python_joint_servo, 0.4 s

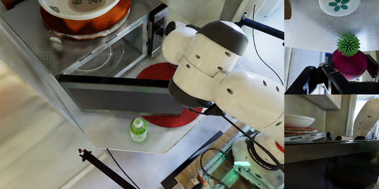R joints 36 68 -55 -114 -2 150 107, 504 -337 38, -22 -76 -61, 96 -28 0, 58. Camera 191 410 826, 34 -29 -89, -64 -77 0
arm.servo_j([0.625, 1.181, -0.957, -1.998, -0.039, 2.620, 1.864])
arm.gripper.move(0.058)

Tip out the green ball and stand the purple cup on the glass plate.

arm.servo_j([0.634, 1.174, -0.959, -2.002, -0.037, 2.618, 1.864])
arm.gripper.move(0.019)
